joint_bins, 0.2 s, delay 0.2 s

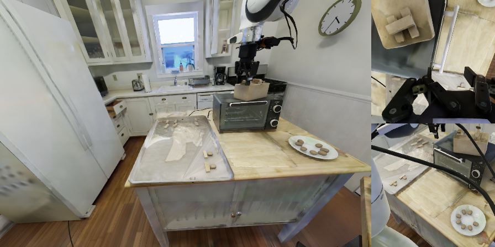R joints -26 9 16 -102 -7 111 -69, 595 -125 319, 1 -5 -100, -89 46 -3, 65. Camera 298 483 428, 71 -53 -47, -63 -78 -7

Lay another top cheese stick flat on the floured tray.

123 134 125 140 127 122 117 190
